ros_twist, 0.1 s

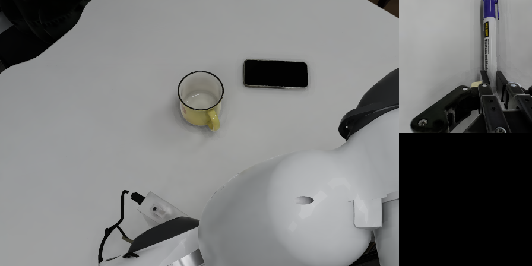R 429 255 16, 7 -47 -88, -99 -14 0, 15. Camera 263 403 965, 30 -33 -90, -75 -67 0

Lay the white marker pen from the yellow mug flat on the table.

twist: {linear: {x: 0.000, y: 0.000, z: 0.000}, angular: {x: 0.00, y: 0.00, z: 0.00}}
gripper: {position: 0.000}
